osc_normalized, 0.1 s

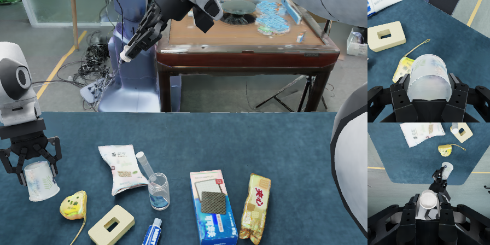R 559 83 460, -3 67 -74, -100 -5 0, 27. L 450 356 157, -46 -12 -88, -48 87 13, 60. Camera 9 -23 747, 73 0 -68, 0 -100 -1

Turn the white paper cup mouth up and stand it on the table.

[0.020, 0.000, 0.001, 0.000, 0.001, -0.026, 0.99, -0.009, -0.022, 0.018, -0.011, 0.060, 0.035, -0.40]
